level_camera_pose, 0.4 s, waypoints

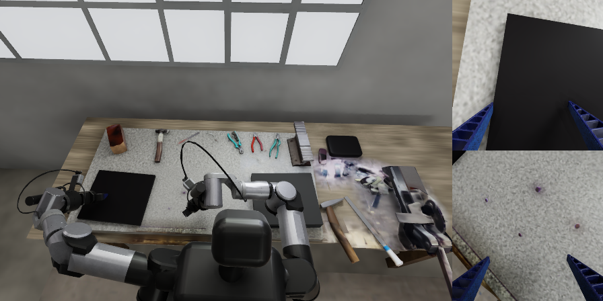R -143 1052 425, -38 90 21, 71 14 70, 103. L -636 1087 491, 10 81 58, 99 -13 1, 103. Camera 1115, 0 82 57, 100 0 0
R464763356462590521571514570103 L341772373510581558599487501103

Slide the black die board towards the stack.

R462765356462590521571514570103 L354772369520586546598486484103
